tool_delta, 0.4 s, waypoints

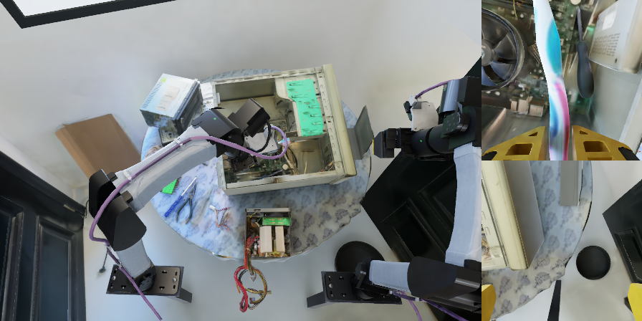R 382 550 367, -1 89 46, 100 2 -2, 93. L 6 648 402, 21 92 33, 32 25 -91, 13. Camera 861, -1 85 52, 100 1 0

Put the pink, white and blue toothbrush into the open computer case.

R500500500 L487503581493496523493
